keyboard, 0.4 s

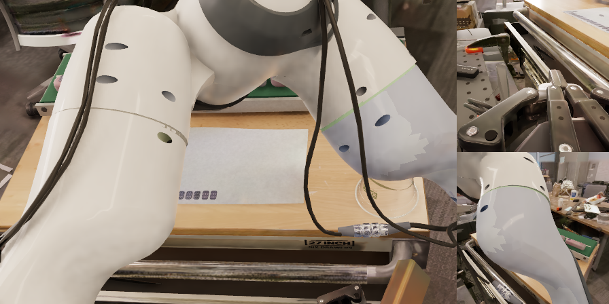R -31 679 343, -87 21 44, 45 -1 89, 0. Camera 697, -12 72 68, 99 16 0

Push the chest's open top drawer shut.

> d46 f29 w2 k12 e8 l2
